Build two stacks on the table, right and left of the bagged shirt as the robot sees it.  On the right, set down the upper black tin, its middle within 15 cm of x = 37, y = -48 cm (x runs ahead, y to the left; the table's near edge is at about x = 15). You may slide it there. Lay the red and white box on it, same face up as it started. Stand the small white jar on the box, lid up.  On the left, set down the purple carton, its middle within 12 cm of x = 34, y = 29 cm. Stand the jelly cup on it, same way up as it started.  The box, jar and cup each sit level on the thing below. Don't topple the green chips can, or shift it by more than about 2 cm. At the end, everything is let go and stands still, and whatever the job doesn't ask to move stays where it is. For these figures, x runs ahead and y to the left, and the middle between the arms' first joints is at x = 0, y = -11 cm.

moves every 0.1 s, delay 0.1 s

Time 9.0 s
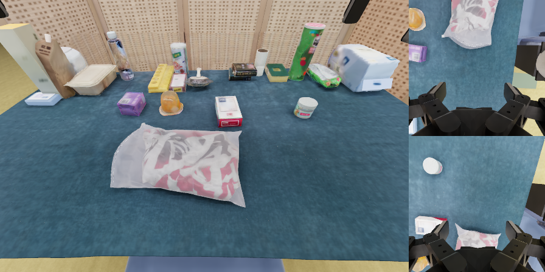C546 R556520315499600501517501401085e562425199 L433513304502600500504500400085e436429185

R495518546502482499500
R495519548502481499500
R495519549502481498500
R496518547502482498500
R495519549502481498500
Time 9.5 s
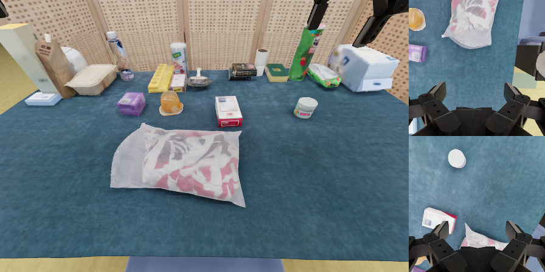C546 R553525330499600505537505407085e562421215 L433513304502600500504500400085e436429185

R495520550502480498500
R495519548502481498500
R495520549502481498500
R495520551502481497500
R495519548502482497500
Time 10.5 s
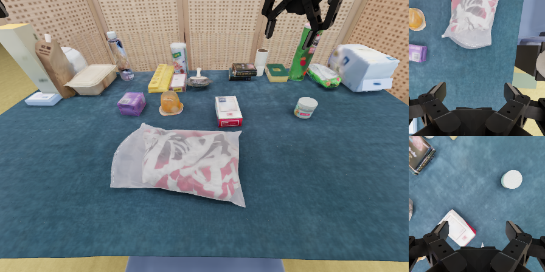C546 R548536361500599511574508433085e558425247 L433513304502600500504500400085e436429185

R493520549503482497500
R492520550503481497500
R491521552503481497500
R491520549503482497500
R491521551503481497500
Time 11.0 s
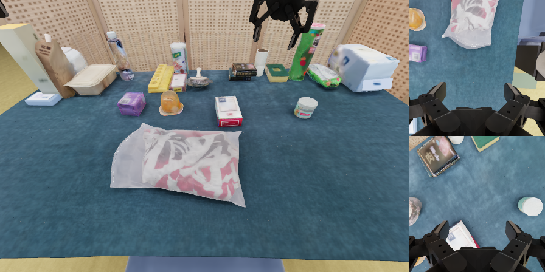C546 R546542376500599514587507451085e556430260 L433513304502600500504500400085e436429185

R491521552503481497500
R493520550503482497500
R494521551503482497500
R494521553503481496500
R494520551503482496500
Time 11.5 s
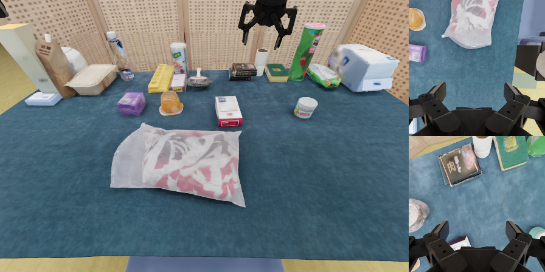C546 R543547392500599517596505471085e554439273 L433513304502600500504500400085e436429185

R494519548503483496500
R495518542503485497500
R496515536502487497500
R498513531502489498500
R498511526502490498500
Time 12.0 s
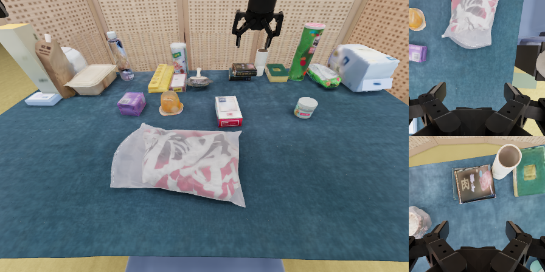C546 R540552405500598521599503487085e554447282 L433513304502600500504500400085e436429185

R499508519501493498500
R499507516501494498500
R499507514500494498500
R499507513500494498500
R500507513500494499500
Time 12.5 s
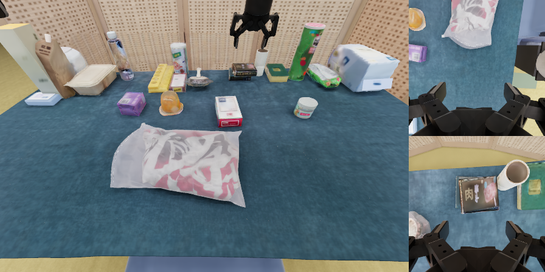C546 R540553410500597523600501494085e554451286 L433513304502600500504500400085e436429185

R500508513500495499500
R501507511499495499500
R501506508499496499500
R501505505499497499500
R501505503
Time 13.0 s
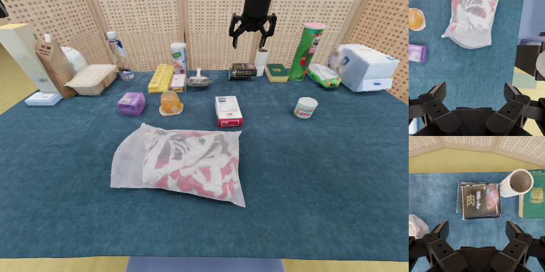C546 R539555413500597524600501497085e554454288 L433513304502600500504500400085e436429185

R501504501
R501504501
R501503501
R501503501
hold
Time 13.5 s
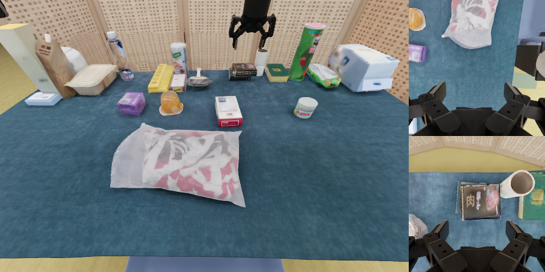C546 R540555413500597523600500499085e554455288 L433513304502600500504500400085e436429185

hold
hold
hold
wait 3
R499502508502500499490
R497504517504500499490
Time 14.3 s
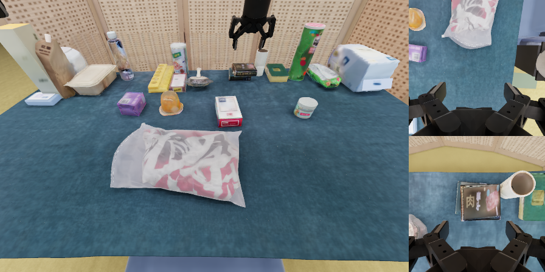C546 R540556414500597523600500499082e554456290 L433513304502600500504500400085e436429185

R495508532507499499474
R492512543510499499482
R492513541510499499484
R491515545511499499474
R490515549512499498481
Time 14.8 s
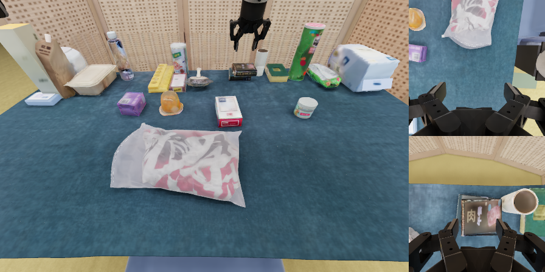C546 R538558423501596529600499501054e553463294 L433513304502600500504500400085e436429185

R492511544511500498484
R493518544511500498482
R494524543511500498489
R497531536510501499491
R498536528508501499500
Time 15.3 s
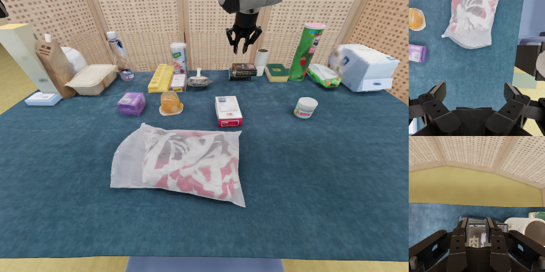C546 R537565435501593537600497503027e552476299 L433513304502600500504500400085e436429185

R499532519507501499500
R498526514506501499500
R497516509505501499500
R497509505505501499500
R497502501504502499500
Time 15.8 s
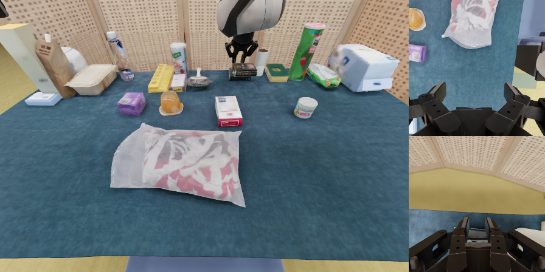C546 R537577437501592539600497504026e552485302 L433513304502600500504500400085e436429185

R497498498504502499500
R495497492504497500500
R494497487504492500500
R492497481502485501500
R490495477501480502500
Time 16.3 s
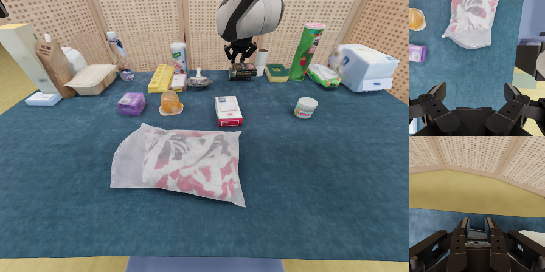C546 R536578437499591541599496510026e553484302 L433513304502600500504500400085e436429186

R491493475501477502500 L500504505500497500500
R492493473501476502500 L501508509500494500500
R493494472501475502500 L501515517500489500500
R492495471501475501500 L502522523499485500500
R494496470501475501500 L503529529498481500500
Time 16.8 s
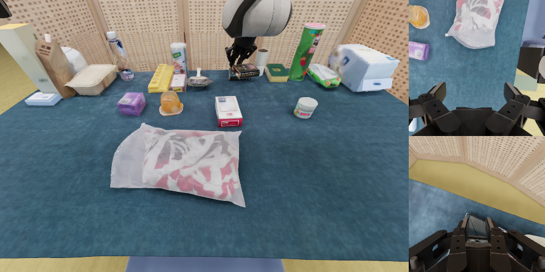C546 R533577431485591538592500538026e561479301 L433515307502600502512502401085e437428189

R495496469501476501500 L503532533497479500500
R501495465501483501500 L503533536497477500500
R508494462501490500500 L503533539497476499500
R513495459501495499500 L504533540498476499500
R515496456 L504533540498476499500
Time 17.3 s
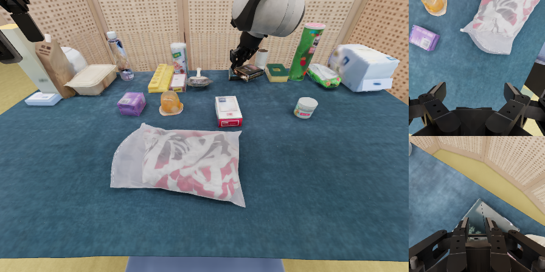C546 R535576423476591534583501556026e570472298 L434526319500600502540502408085e438423205

R515498453 L504533540498476499500
R515500452 L504533540498476499500
R514501453 L504533540498476498500
R512500457 L504533541498476498500
R511498461 L504534541498476499500
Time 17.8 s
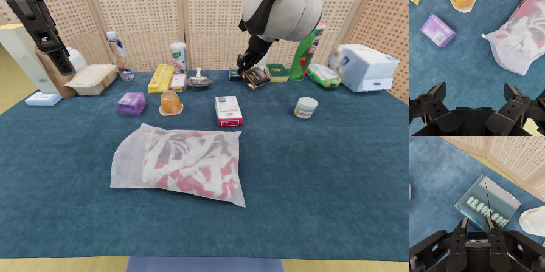C546 R540577412476591534583501556026e575465294 L435536330500600502562501422085e438421222

R510497463 L504534541498476499500
R508496468 L503535541498476499500
R507495472 L502535541498476500500
R506494480500503499500 L500535541498477501500
R505494486498505499500 L500535541498477501500
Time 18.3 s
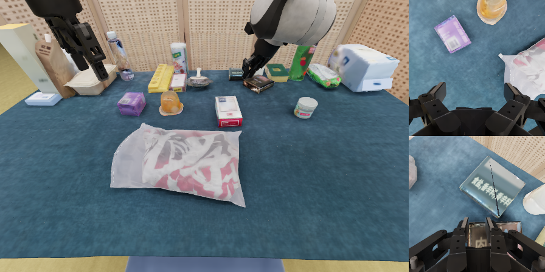C546 R543577405476591533582501557026e577460290 L437546343501600501583500444085e436423240

R507494492494511499515 L501535542498477501500
R510496495490518498515 L501536542499477501500
R512497498487522497524 L502535541499478501500
R511495501487522496516 L502533537499480501500
R507494502490519497512 L502527531499484501500
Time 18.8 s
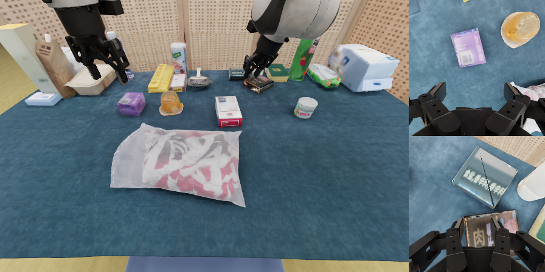C546 R546577404483595527590504543046e574459290 L437556355501600501595499469085e433429255

R506495503491518498518 L501523527499487501500
R507496502492517498511 L499520523499489501500
R507498502493515498510 L498517521500490501500
R506498502494514498500 L498516518500491501500
R504500502495512499500 L498514515500493502500
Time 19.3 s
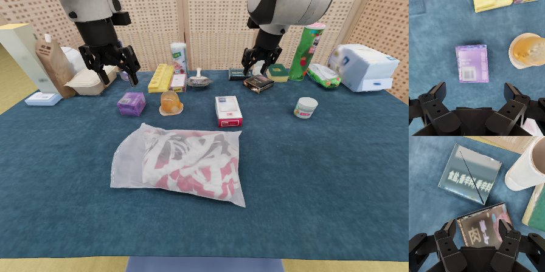C546 R548575405490598520596504528064e569459291 L438562362502600500598498483085e433433264

R503501502495513499512 L499513513499494502500
R504502504495514498512 L499512513499494502500
R504502505494516498509 L499512513499494502500
R503502506495515498500 L498512512499495502500
R501502505496511499500 L497511509499497502500
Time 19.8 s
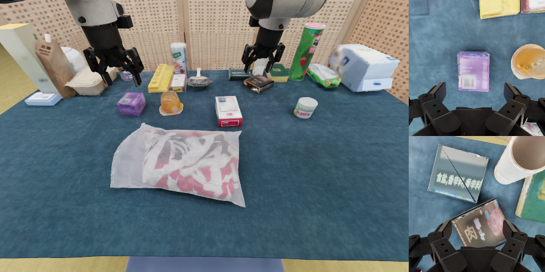C546 R551574406495599514599503515076e566460292 L438564365502600500599499490085e433435267

R499503504498508499500 L497509506
R499503502499506500500 L497507505
R499503501499505500500 L497506504
R499503501500504500500 L497505504
R498502501 L497506503
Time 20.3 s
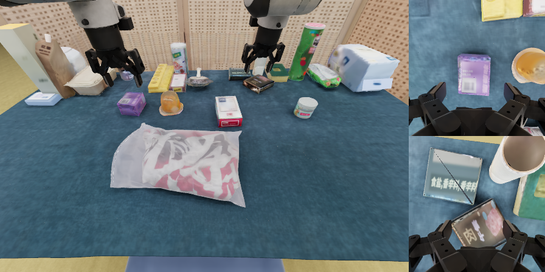C546 R551575407497599513600502509076e564461293 L438565366501600500600499491085e433436269

R498501501 L498505503
L499504502
L500502501
hold
hold
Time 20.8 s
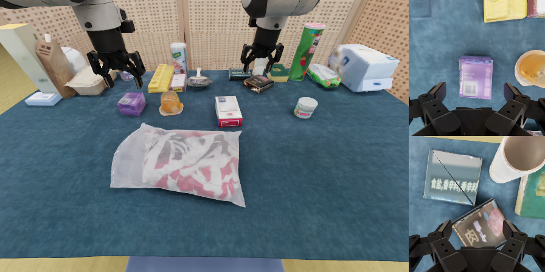C546 R550575407497599512600502508076e563461293 L438567367500600500600500491085e433437270

L500498499
L500499498
L500499498
L500499498
L500499498
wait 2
R499504506500494499508 L500507499
R499508512499489499508 L500515499
R499512518498485498506 L500527498
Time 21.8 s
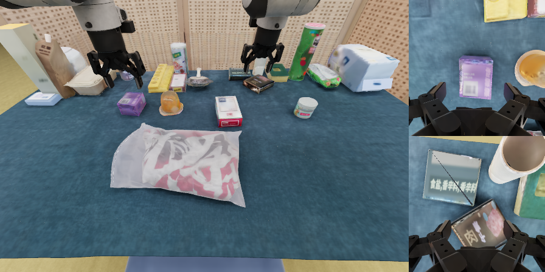C546 R550575408497599513599502512085e563464294 L438568367500600499600500491085e433439272

R499514521497482497500 L500538499501501500500
R499512516497486497500 L501540501
R500508511497491498500 L501538501
R501511506498494498500 L501532502
R501514502498496498500 L501526503
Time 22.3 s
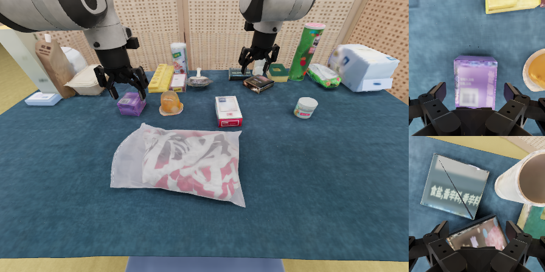C546 R550579413496599512597501522085e563470297 L438579366500600498600500490085e433442276

R501519500498496498500 L501516504
R501522500498496498500 L500510504
R501516501498497498500 L500505505
R501509502499497498500 L500503505
R501503503500497498500 L500503505502500499460
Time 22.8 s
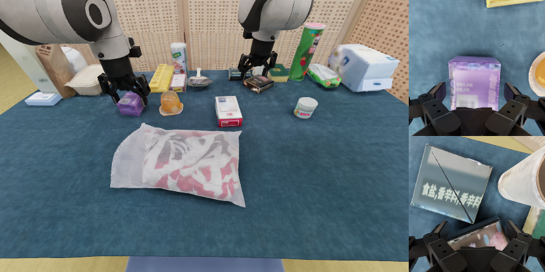C546 R550586412496599510597502523085e563473299 L438582365500600498600500490085e433444278

R501499503500497498500 L500503505502500499460
R502499503500497498500 L500503504502500499460
R502499502500497498500 L500503502501500500460
R501500501499497499500 L500503501501500500460
L500503500500500500460
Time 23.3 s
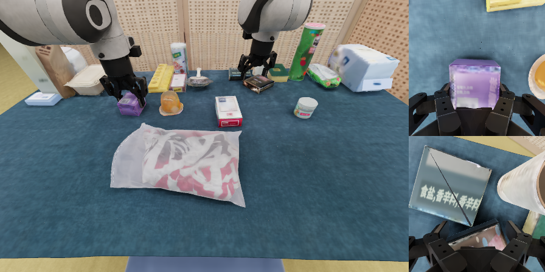C546 R550585413497599511597500525085e563474299 L438582366500600500600500490057e433444278

L500503500500500500460
R500501498 L500503500500500500460
L500503500
L500503500
L500503500
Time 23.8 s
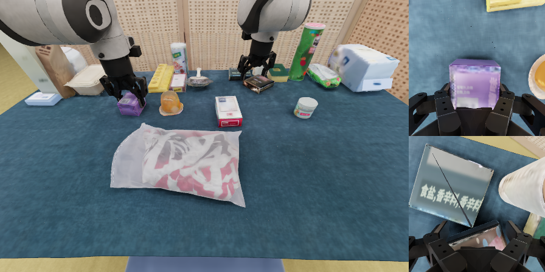C546 R550586413497599510597500526085e563475299 L438582366500600500600500490056e433444278

L500503500
R501499493 L500503500
R502499488 L500503500
R497499475498501499500 L500503500
R493498462497501499500 L500503500
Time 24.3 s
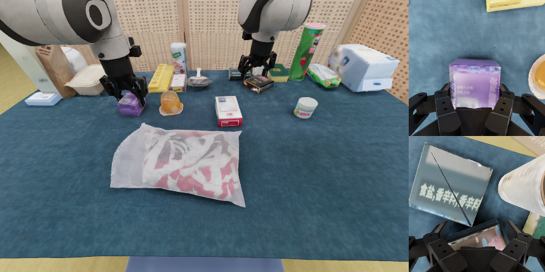C546 R550586412497600509597501526085e564473299 L438582366500600500600500490056e433444278

R491496451497502498500 L500503500
R491494444497503498500 L500503500
R492493439497504498500 L500503500
R495492450499504498500 L500503500
R498492448499504498500 L500497500
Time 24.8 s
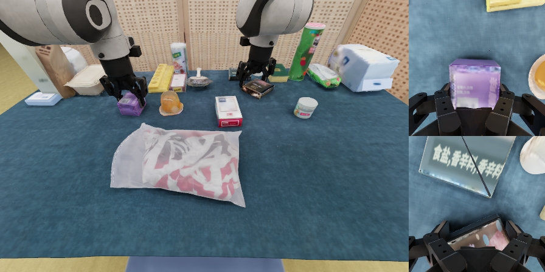C546 R547587398498600502596502527085e563466295 L438582366500600500600500490056e433444278

R500492446499505498500 L500491500
R501493441498505498500 L500485500
R502493450499505498500 L500485500
R504493449500505498500 L496476493
R506493447502505499500 L492468486
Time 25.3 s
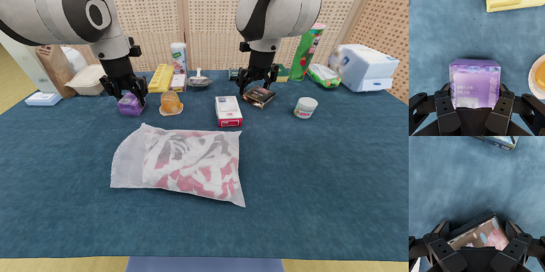C546 R545587383499600498597502526085e563456290 L438582366500600500600500490056e433443277

R508493442502506499500 L489460479
R509493451502505499500 L490462477
R510492449502503499500 L487468465
R511492448503500499500 L483475457
R512492443503498499500 L480481449
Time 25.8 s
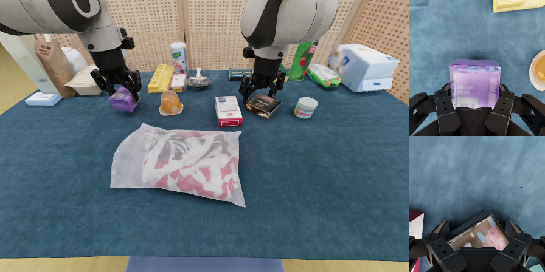C546 R547587369500600497597501525085e563448283 L434576363499600501600501491056e432439272

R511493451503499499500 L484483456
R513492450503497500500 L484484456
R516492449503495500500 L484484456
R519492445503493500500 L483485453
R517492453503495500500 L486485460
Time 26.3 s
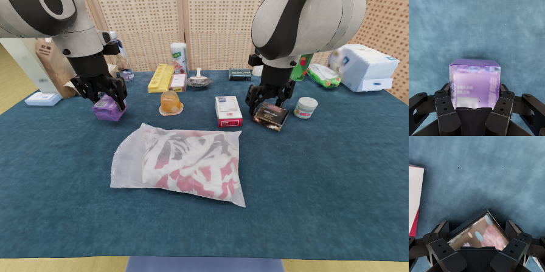C546 R550587354500600497595501532085e565442277 L426576350498600499600502491056e431434265

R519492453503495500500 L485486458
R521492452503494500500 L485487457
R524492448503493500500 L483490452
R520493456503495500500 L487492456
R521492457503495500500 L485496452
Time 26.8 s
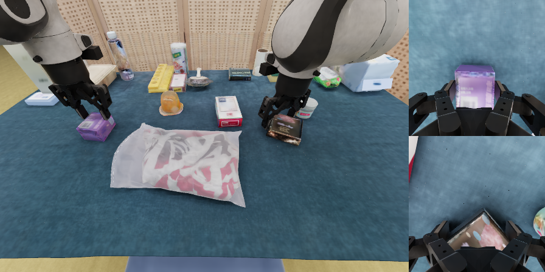C546 R556587340500600497592501540085e567436270 L420575339498600500600502491056e430430259

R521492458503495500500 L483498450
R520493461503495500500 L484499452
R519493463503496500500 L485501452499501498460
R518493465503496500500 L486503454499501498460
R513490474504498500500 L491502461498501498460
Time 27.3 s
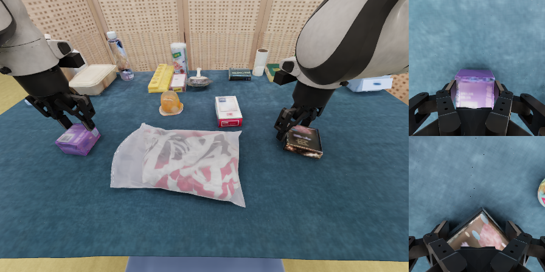C546 R562587330500600497588502547085e568433264 L414575330498600502600502491054e429428254

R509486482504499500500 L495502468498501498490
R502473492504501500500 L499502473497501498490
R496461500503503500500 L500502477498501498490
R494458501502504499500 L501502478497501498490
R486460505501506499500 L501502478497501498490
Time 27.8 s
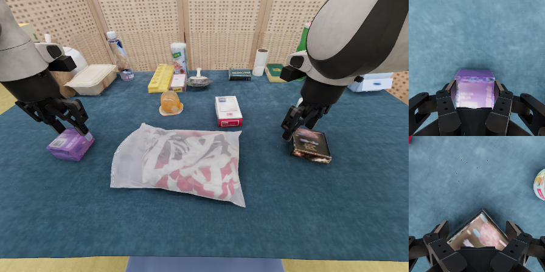C546 R561580329499600499587501549085e567430258 L412576327498600502600502490053e428427252

R478466510501509499500 L501502479497500498490
R471472515501512500500 L501502479497500498490
R477482510500511500500 L501502480497500498490
R473489511500513500500 L501501482
R470494513500515500500 L501501484
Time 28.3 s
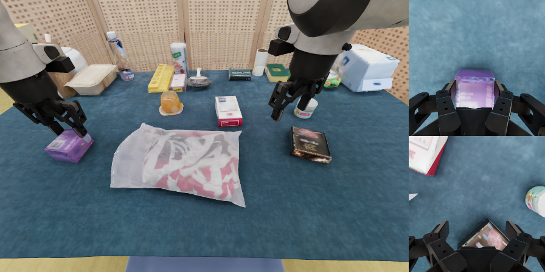C546 R553570336500600500590499544085e563427254 L412576325499600502599501490054e428427251

R464496517500517501500 L502501488
R470499514499514501500 L502501493
R470501517499514500500 L502501497
R469503519499515500500 L502501499
R466503522499517500500 L502501500
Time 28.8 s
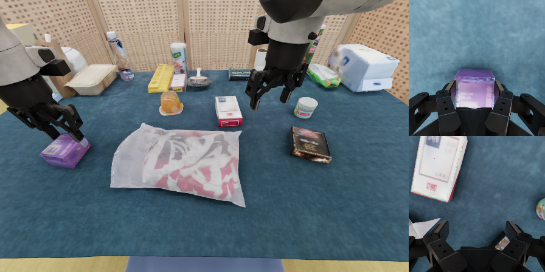C546 R540568342500600501595500532085e561428257 L412576322500600500600500490054e429426249

R473503518499514500500 L502501500
R472503519499514500500 L502501500
R474503519499514499500 L502501500
R474503518499514499500 L502501500
R476503517499513499500 L502501500
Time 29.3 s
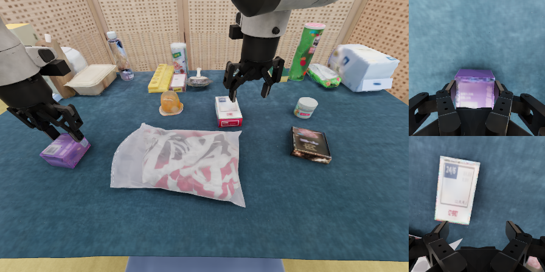C546 R528567350499600500598501519085e559431263 L412576322500600500600500490054e429426249

R483503513499511499500 L502501500
R488504511500510499500 L502501500
R492504509500509499500 L502501500
R494504507500508498500 L502501500
R495503506500508498500 L502501500
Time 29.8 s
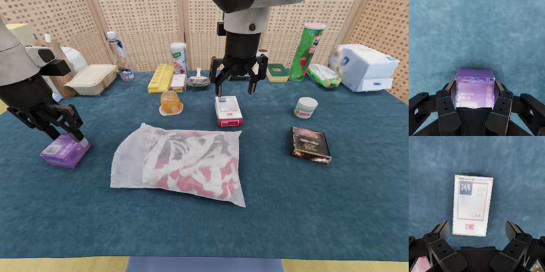C546 R520567354499600500599501512085e557434267 L412576322500600500600500490054e429426249

R496503505500508498500 L502501500
R496503505500507499500 L502501500
R496503505500507499500 L502501500
R497503504500506499500 L502501500
R500503502499506498500 L502501500
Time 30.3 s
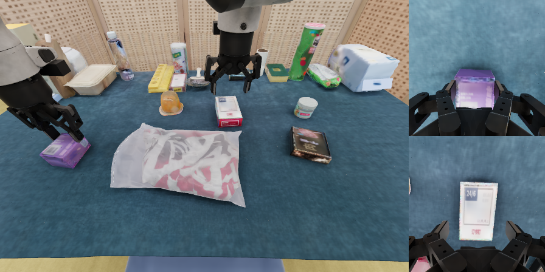C546 R517567356498600500600502508085e556435269 L412576322500600500600500490054e429426249

R502503500499505498500 L502501500
R503503500500505498500 L502501500
R504503499500505498500 L502501500
R504503499500505499500 L502501500
R503502499500503499500 L502501500
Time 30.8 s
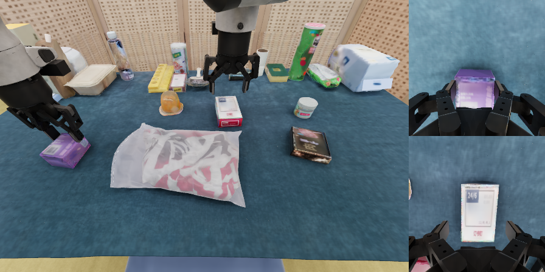C546 R517567357499600500600501506085e556436269 L412576322500600500600500490054e429426249

R502501499 L502501500
L502501500
L502501500
L502501500
L502501500
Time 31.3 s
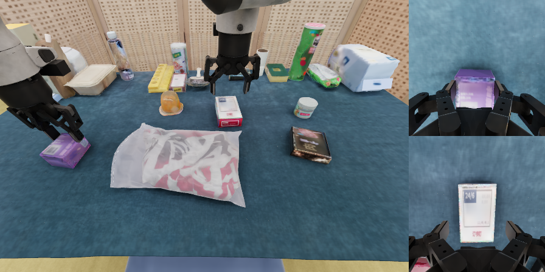C546 R518568357500600500600500504085e555436270 L412576322500600500600500490054e429426249

L502501500
L502501500
R500508499 L502505500
R500516499 L502510500
R500529498 L502515500
R499539499 L502520500
R498540501 L502524500
R497537502 L502529500
R497530503 L502529500
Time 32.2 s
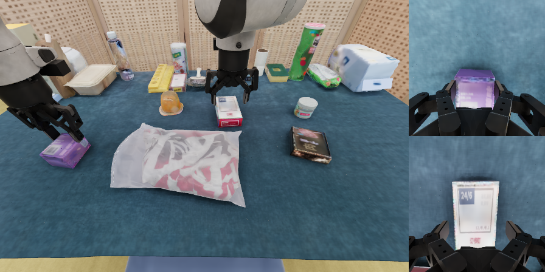C546 R519579355501600498600499504085e555440275 L412576322500600500600500490054e429426249

R497524505 L502528500
R497515506503501501500 L502528500
R496508507503501501500 L502528500
R496503507 L502528500
R496501507 L502528500
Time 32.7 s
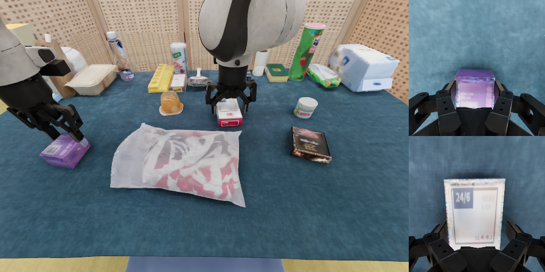C546 R519585354502600498600499504085e554443278 L412576322500600501600500490054e428426250

R496501507502500502460 L502528500499500500531
R497501507502500502460 L502528500499500500531
R498502506502500501460 L502528500499500500531
R499502504501500501460 L501521506501500500523
R499503502500500501460 L498508517504500501513
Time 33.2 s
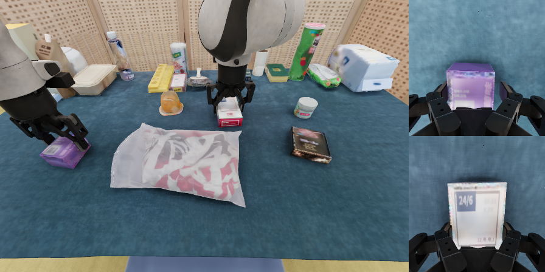C546 R518584356501600500600499504061e554443278 L413583317501600496600499490081e428428253

R500504501500500501460 L497498520504500501500
R500504501500500501460 L498494518503500501500
R500503501500500501460 L499493513
R500503501 L500496506
R500503501 L502499500
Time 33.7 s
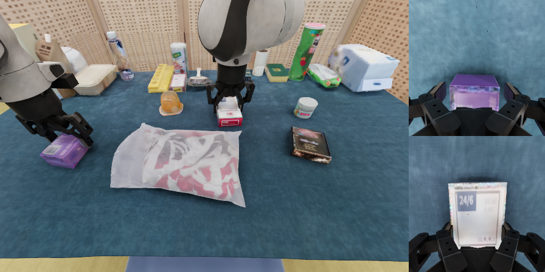C546 R518584356501600500600499504061e554443278 L412583323500600501600500490084e427430257

R500503501 L503500496
R500503501 L502500496
R500503501 L502500496
R500494501 L501490496
R500484501 L500479497
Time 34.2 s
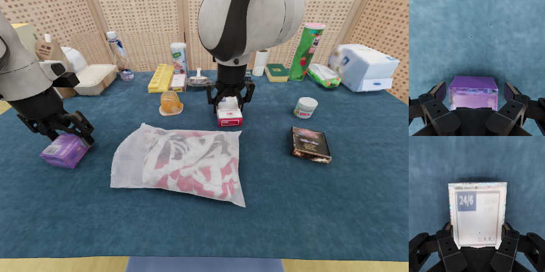C546 R518584356501600500600499504061e554443278 L413583322500600500599500490084e428429255

R503466498 L502458500
R507450494 L504439503
R515446484 L515441511
R524447474 L525451518
R530455465497498499490 L533465522
